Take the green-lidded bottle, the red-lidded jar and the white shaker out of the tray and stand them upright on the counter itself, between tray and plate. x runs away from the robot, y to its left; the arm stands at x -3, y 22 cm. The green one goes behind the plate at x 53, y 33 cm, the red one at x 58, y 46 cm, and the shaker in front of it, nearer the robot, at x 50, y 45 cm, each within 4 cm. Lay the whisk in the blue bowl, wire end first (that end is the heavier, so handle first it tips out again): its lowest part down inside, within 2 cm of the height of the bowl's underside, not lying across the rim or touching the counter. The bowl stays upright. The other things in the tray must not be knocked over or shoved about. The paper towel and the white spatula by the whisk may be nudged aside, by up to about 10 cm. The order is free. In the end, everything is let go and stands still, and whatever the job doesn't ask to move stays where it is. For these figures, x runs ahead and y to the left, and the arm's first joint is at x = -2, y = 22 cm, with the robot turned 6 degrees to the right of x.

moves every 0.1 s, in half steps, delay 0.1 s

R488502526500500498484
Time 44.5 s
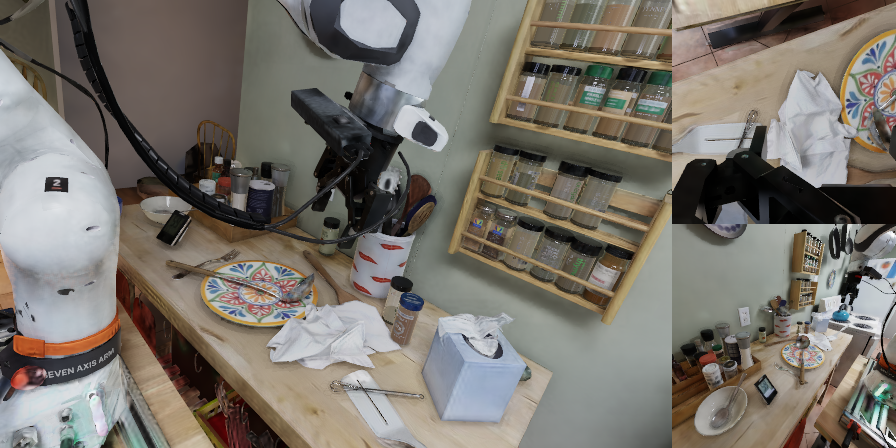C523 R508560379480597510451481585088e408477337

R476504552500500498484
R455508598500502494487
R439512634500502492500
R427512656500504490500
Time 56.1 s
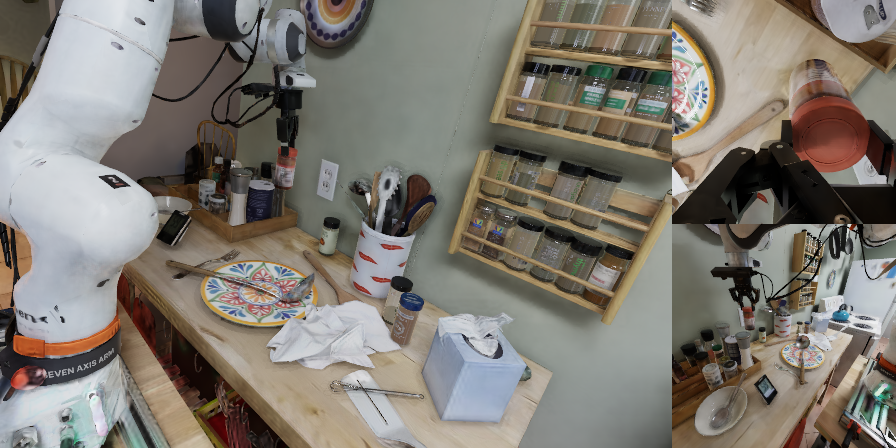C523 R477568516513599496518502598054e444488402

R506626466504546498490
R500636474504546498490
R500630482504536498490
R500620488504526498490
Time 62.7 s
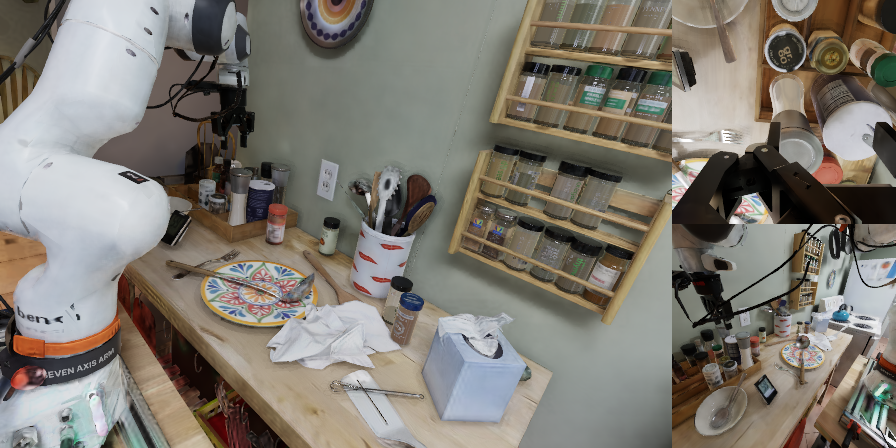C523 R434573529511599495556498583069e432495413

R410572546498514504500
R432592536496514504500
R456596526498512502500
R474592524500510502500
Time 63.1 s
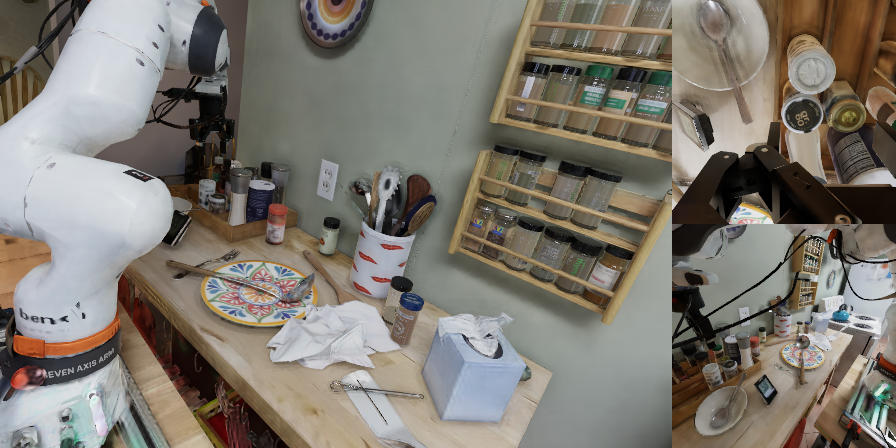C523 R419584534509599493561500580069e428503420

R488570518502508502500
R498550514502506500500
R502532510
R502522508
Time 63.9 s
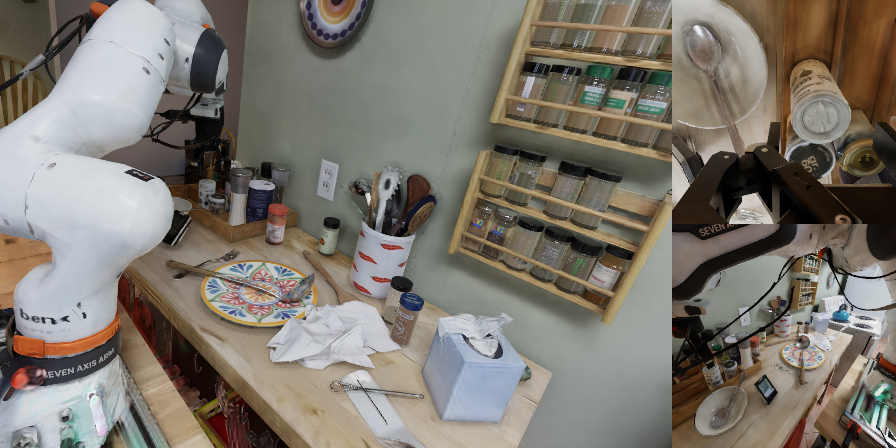C523 R416599537508599492563501578069e427509425

R502498502
R504498502
hold
hold
hold
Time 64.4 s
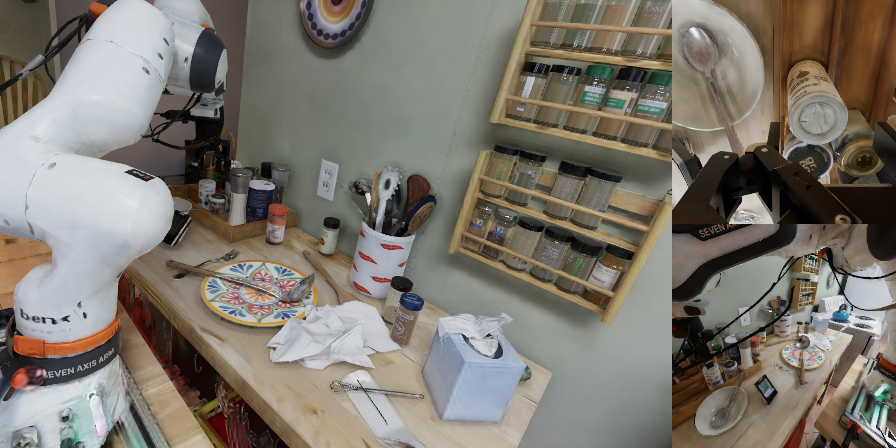C523 R416599537508599493564500577069e427509425

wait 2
R498512494
R496526490
R498542488
R500550488
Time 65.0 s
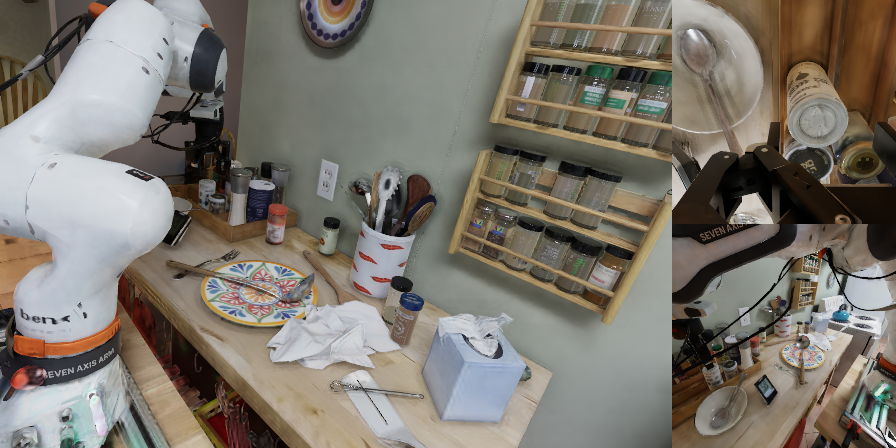C523 R416600537508599493564500577069e427509425

R502548490
R502542492
R502532496
R500524498
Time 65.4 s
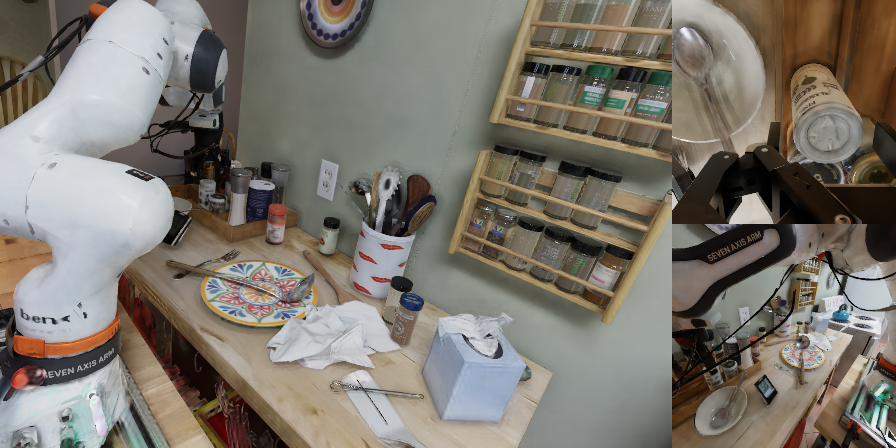C523 R416607536508599493564500577069e427510425

R500516500500500500460
R500510500500500500460
R500508500500500500460
R498508500500500500460
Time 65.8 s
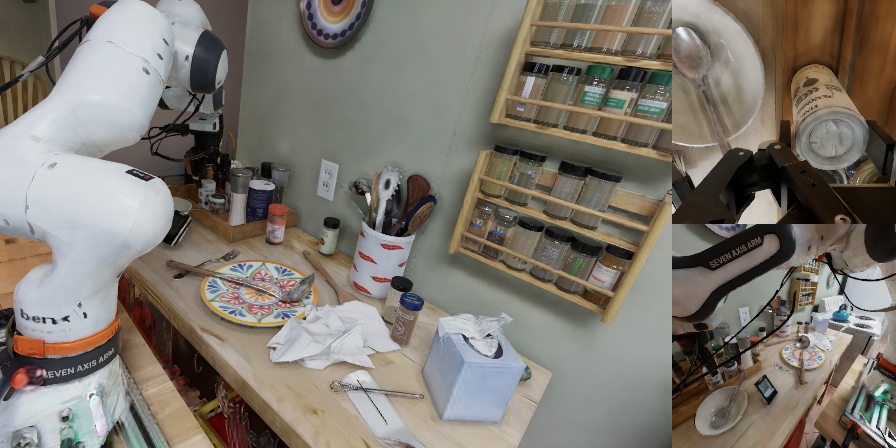C523 R416608536508599493564500577052e427510425

R498508500500500500460
R498508500500500500460
R498508500500500500460
R498508500
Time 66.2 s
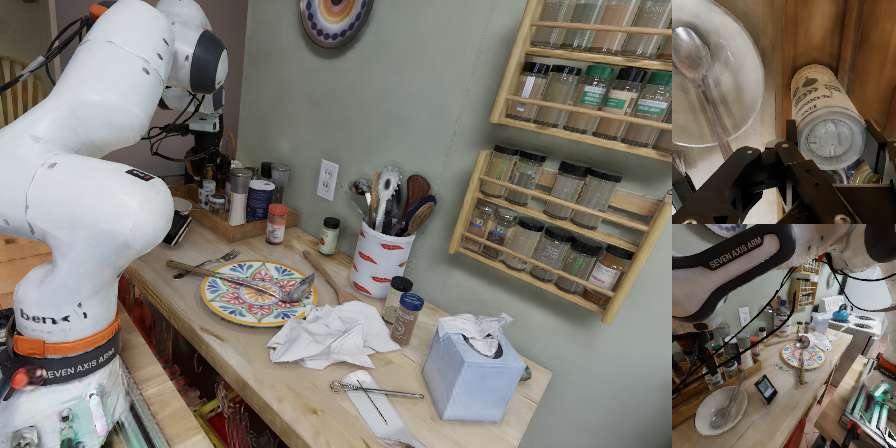C523 R416608536509599493564500577048e427510425

R498508500
R498508500
R500506500
R500490500
R500474500
R500446500
R500418500
R500380498
R500352494
R500334494
R500330494
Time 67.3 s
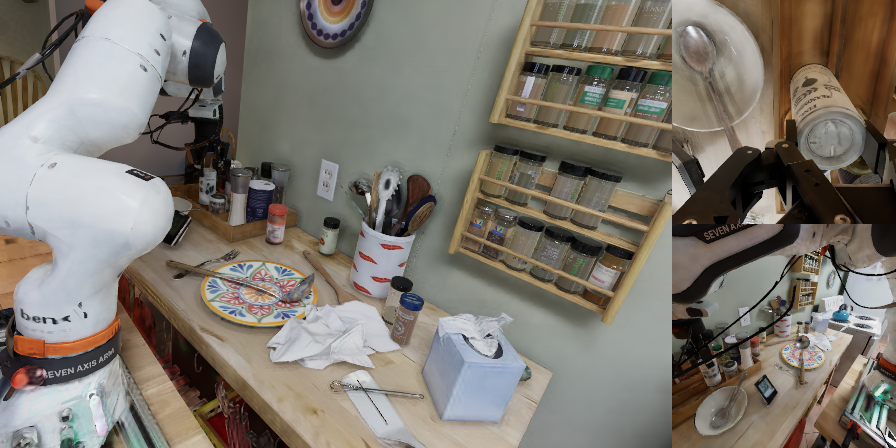C523 R416596537510599494564498577048e426507423

R498376492496498504490
R496422490496498506490
R494462490494496506490
R494480488494496506490
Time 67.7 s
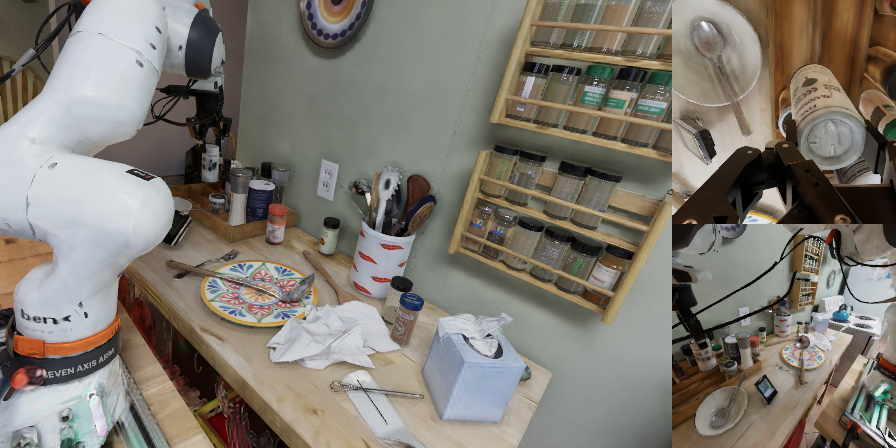C523 R417580537511599496565496576048e426504421

R494482490494496506490
R494480490494496506490
R496480494496496506490
R498484498
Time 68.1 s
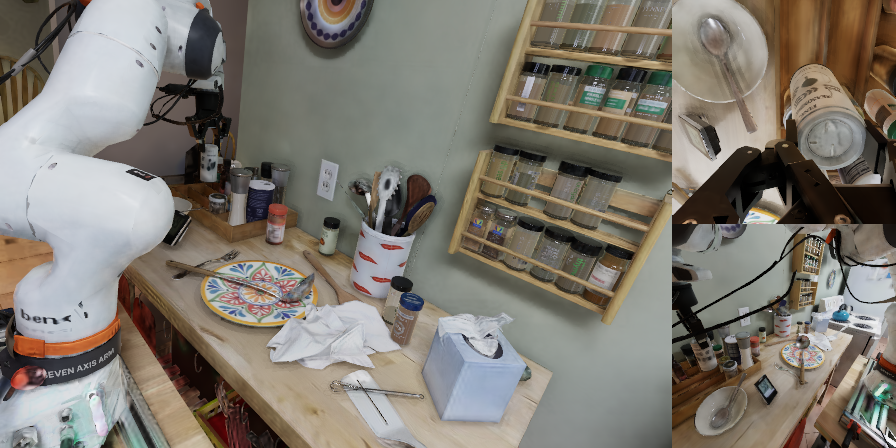C523 R416579536510599494564499577048e426504421

R500492500
hold
hold
hold
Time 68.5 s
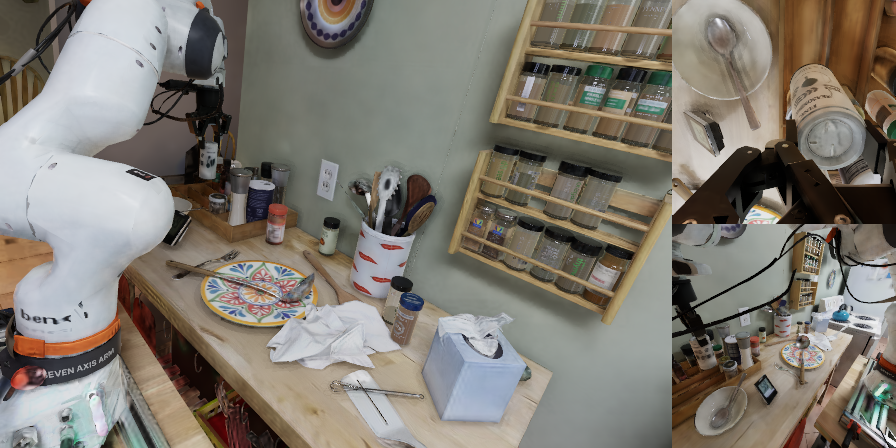C523 R416578536508599493563500577048e426504421

hold
R504502470500490500490
R506500440500478500490
R513498388500460500490
R519492342502446500490
R531490308502436500490
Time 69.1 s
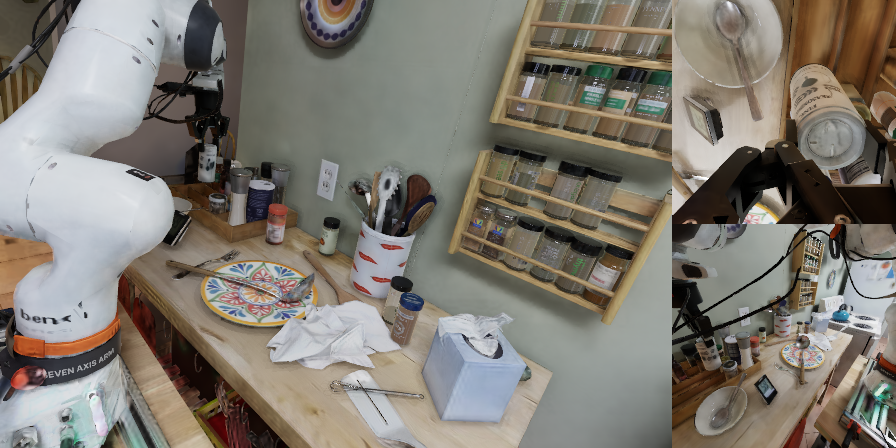C523 R417579531509599493553501585048e426498416

R539490286504432500490
R555504290502430498490
R567522300502430498490
R581530336504430498490
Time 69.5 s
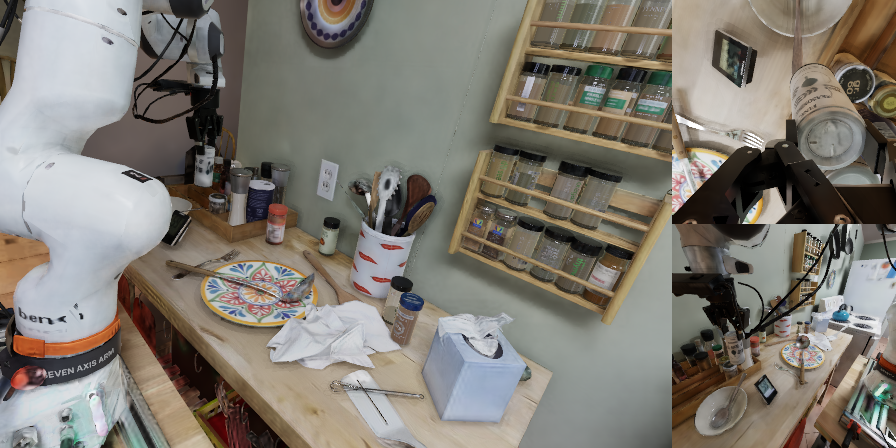C523 R422576509509600496522502597048e428482396

R591532370506430498490
R606532411506430498490
R618534439506430498490
R630538467506432498490
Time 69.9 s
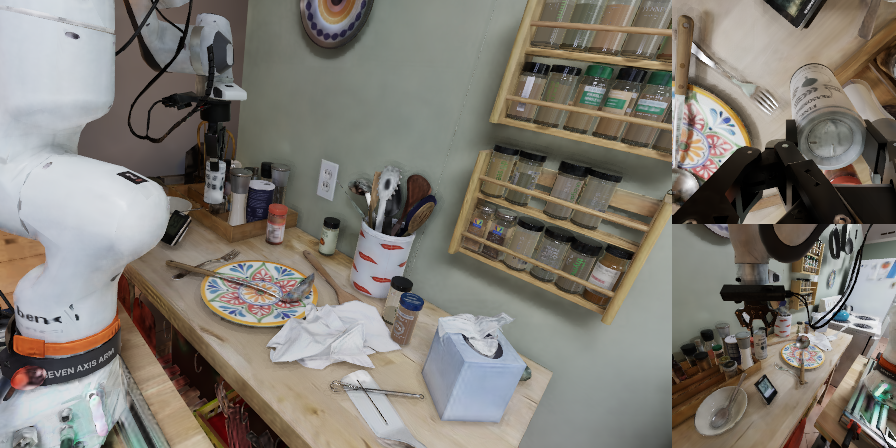C523 R437580493510600499487502599048e429476380

R636542485506434500490
R624550495504438500490
R606560501504440500490
R576578504504456498490
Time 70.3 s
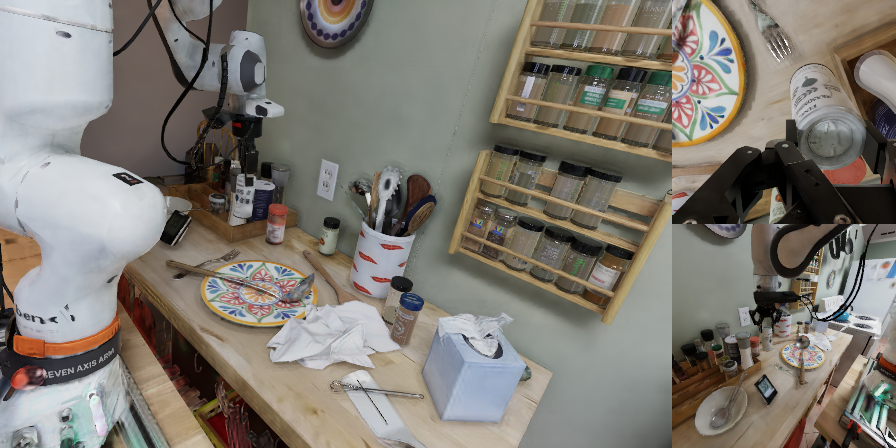C523 R458585491509600503456501590048e432476379

R554592506504472498490
R530594504502484498490
R516588502502490498490
R506570500504494498490
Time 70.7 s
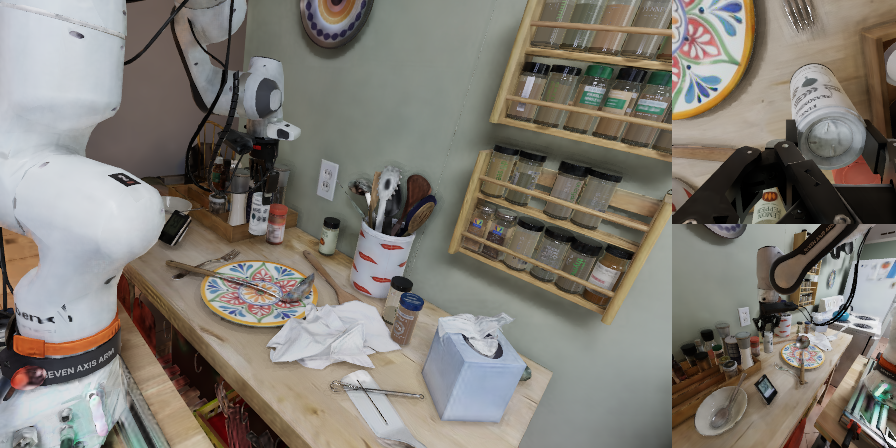C523 R467597492507600504444501583048e436478385

R502554498504494498490
R502540494504496496490
R502532492504496496490
R502530492504496496490
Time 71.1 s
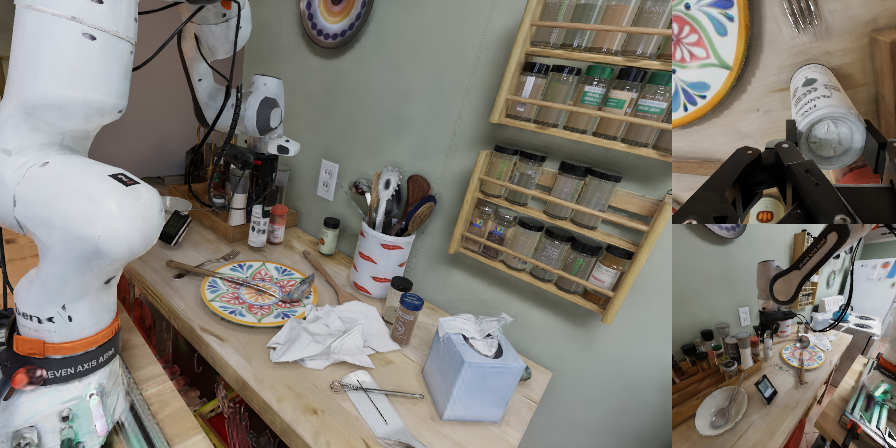C523 R467605493507600504444500583048e438480390

R502530492504496496490
R502528492502496496490
R502526492502496496490
R502522492504496496490
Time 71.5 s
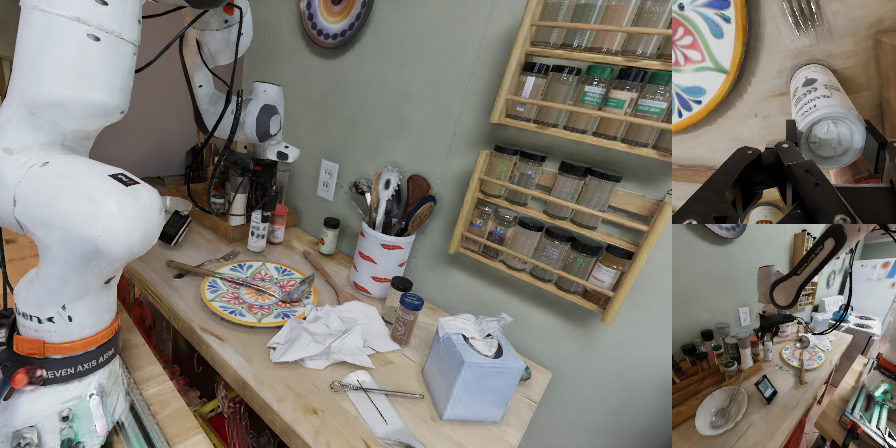C523 R467609492506600504444500583048e438481392

R502520494504496494490
R502516492504496494530
R502510492504496494530
R502510490502496494530
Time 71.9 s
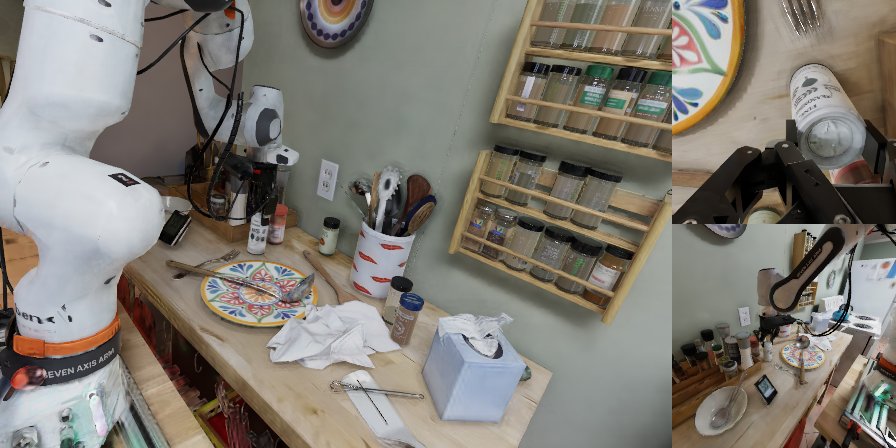C523 R467610493506600505443500582052e439482393

R502510490502496496522
R502510490502498496513
R502510490
R500508490
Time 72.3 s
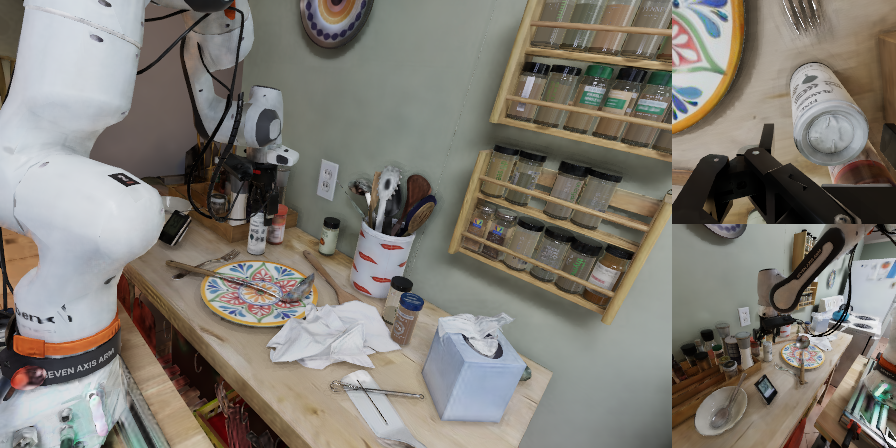C523 R467611493507600505443500582078e439482393

R498504492
R496500496
R496496498
R496494500
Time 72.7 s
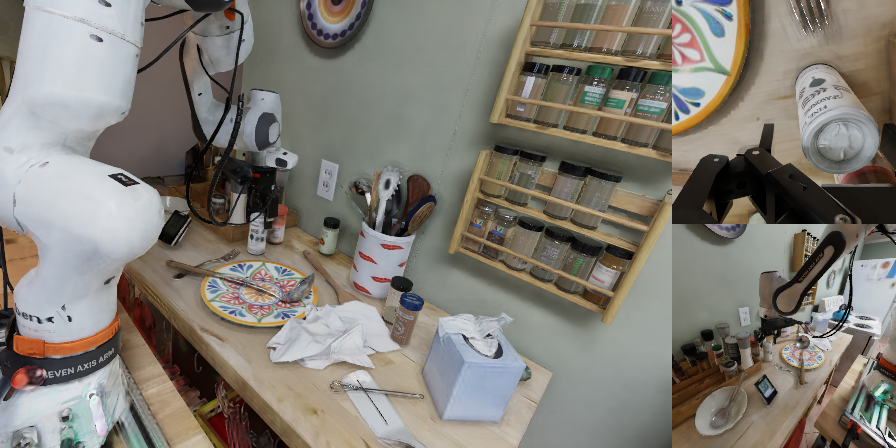C523 R468612492508600506442500582078e439482393

R498494498
R500494498
R500496498
hold
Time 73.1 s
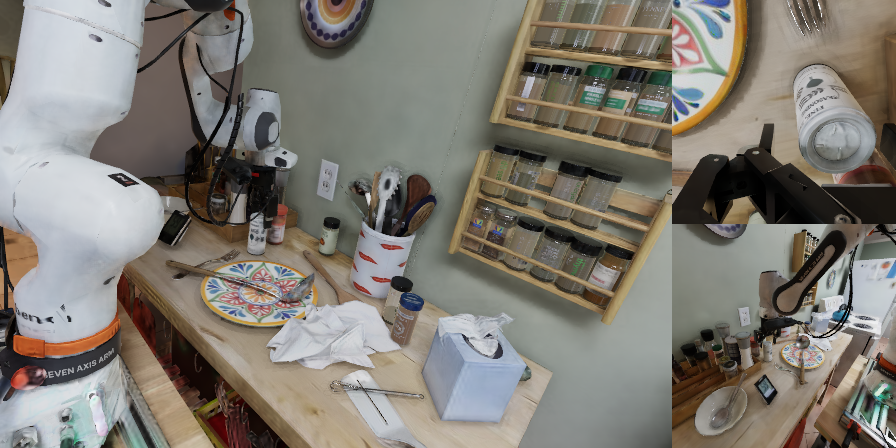C523 R467612492508599506443500582078e439481393

hold
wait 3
R498470498
R498442498
R496392496500502498500
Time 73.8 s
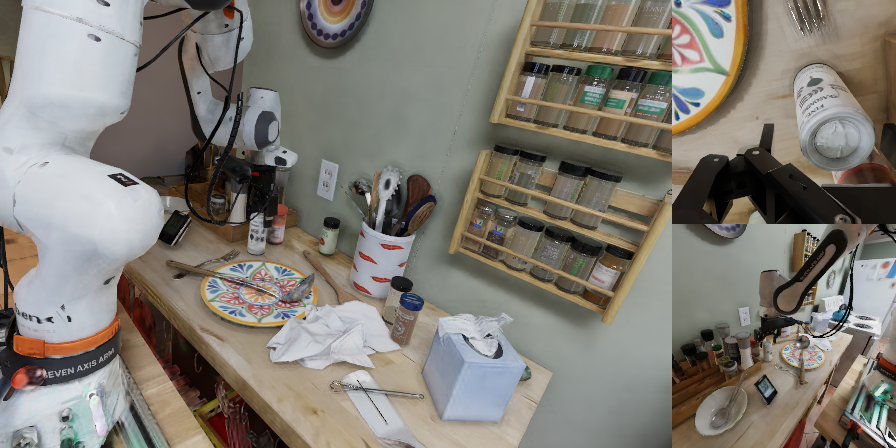C523 R467610492508599507443499582078e438481391

R492352492
R488336504500506498472
R482336514500506498472
R474366540500508500475
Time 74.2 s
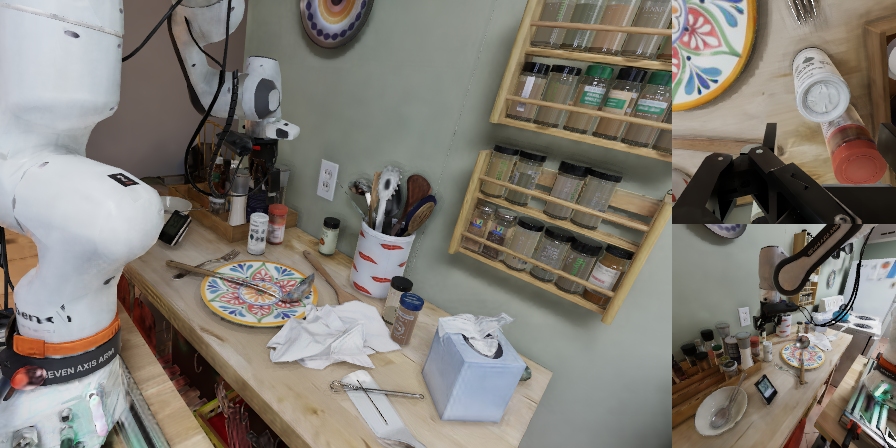C523 R467591492511599508444500583069e435477383

R468396562500508500485
R457434600498508500500
R451462630498508500500
R447488662498508500500
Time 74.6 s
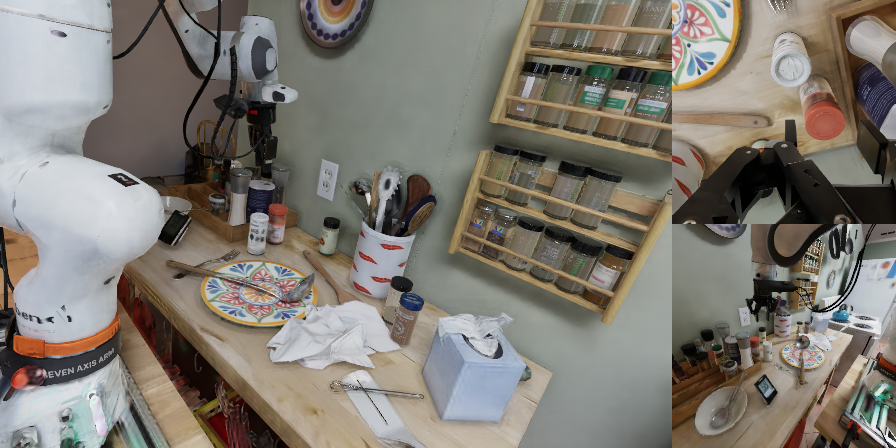C523 R463573499513599510447499585049e433476380

R447508684496508498500
R447518696496508498500
R447522702496508498500
R451532690496506498500
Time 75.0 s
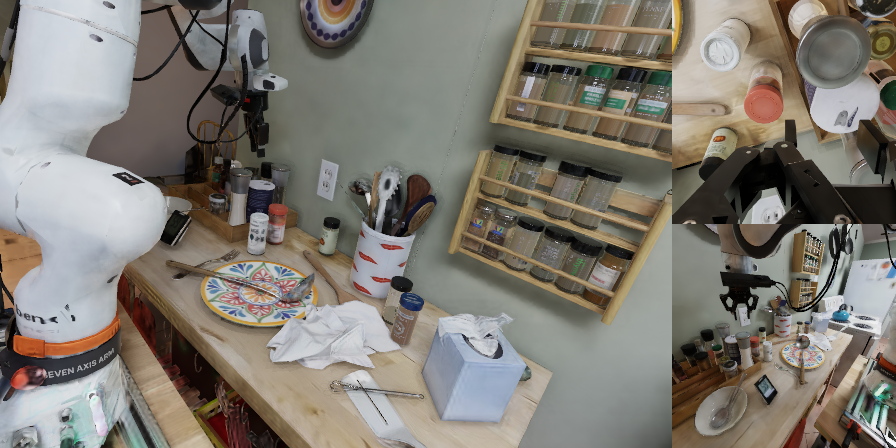C523 R455570520516598511450498587049e434483396

R455540674496506498500
R465562644496506498500
R471578618498508498500
R482590584498506498500
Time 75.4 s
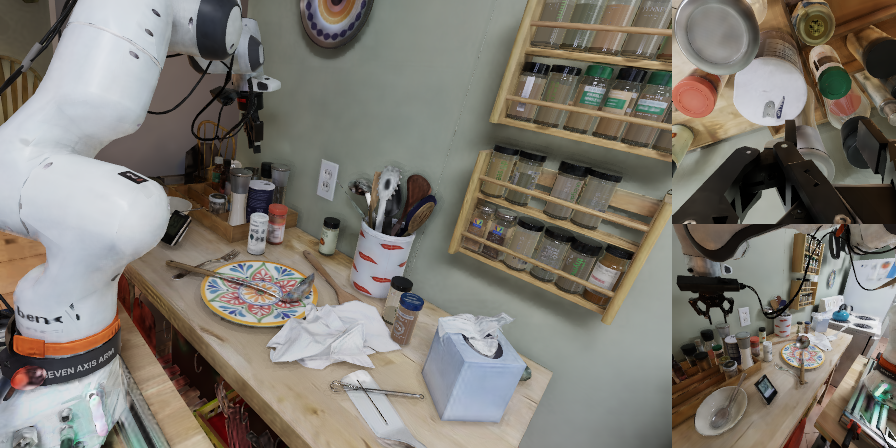C523 R449575542517598510453499588049e435497414

R488594558498506496500
R492580538
R492562528
R492548524
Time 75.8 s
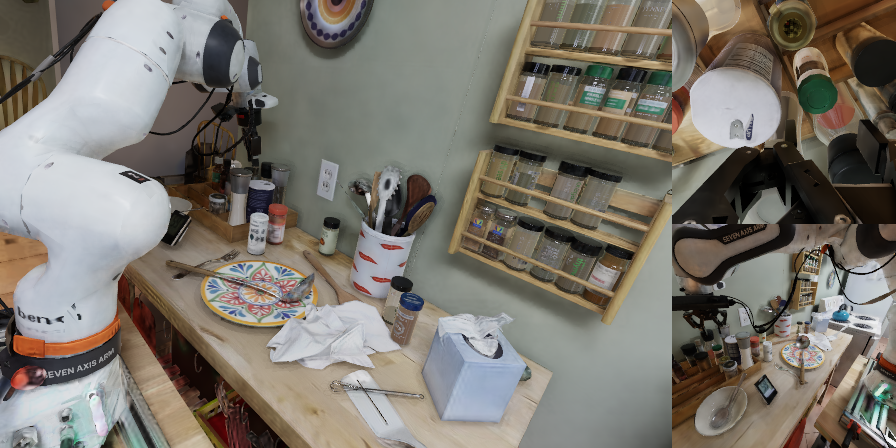C523 R448587548517598508456500590049e435506423

R492538520
R492528518
R492522516
R492518516
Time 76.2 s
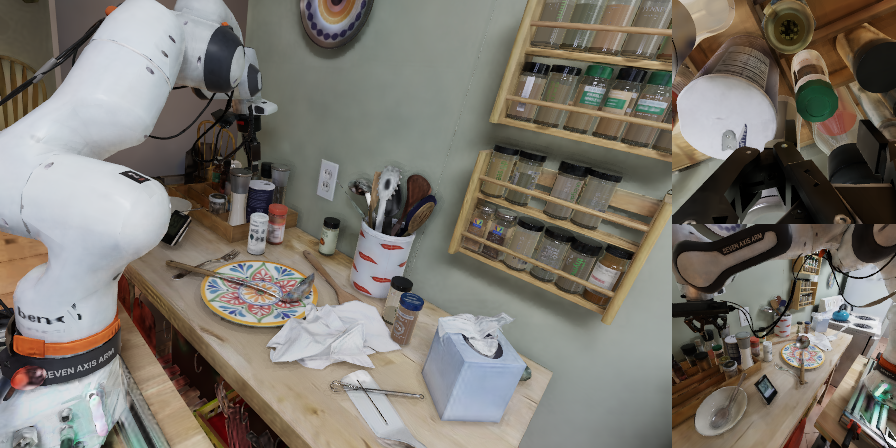C523 R448591549517598509457500590049e435508424

R490516516
R490516514
R490516514
R492514514
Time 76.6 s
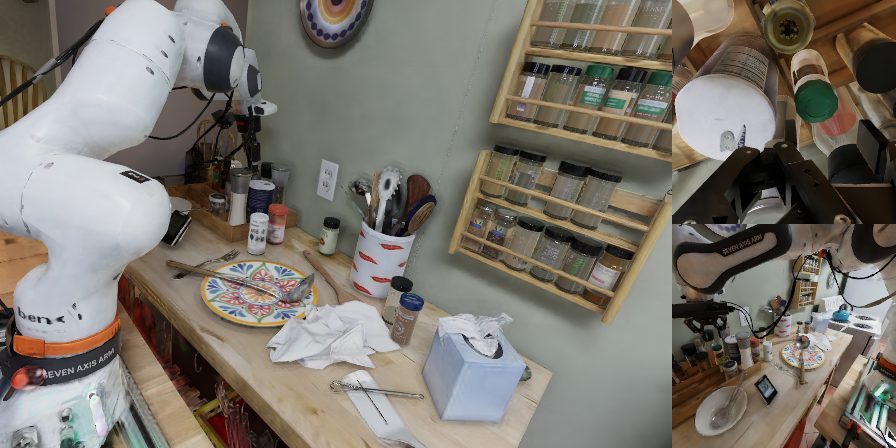C523 R448592549518598509456500590049e434509424

R494510512
R498504508
R500500504
hold
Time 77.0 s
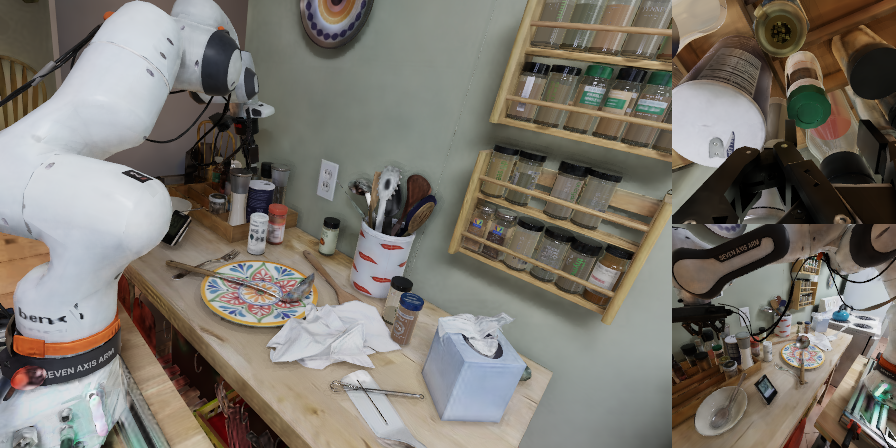C523 R447593550519598509456500590049e433510425

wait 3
R498500496
R498500496
R498500496
R498500496
R498500496
hold
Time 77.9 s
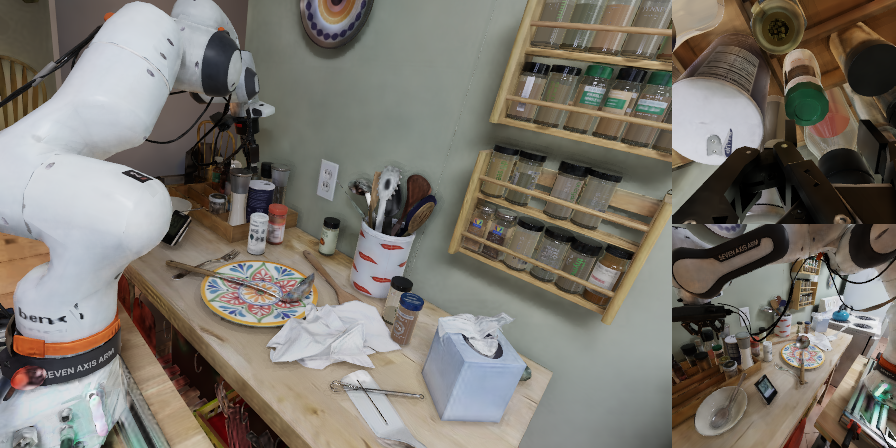C523 R447593551519598510456500590049e433511426

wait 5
R504518494
R508534492
R506534492
R508538496
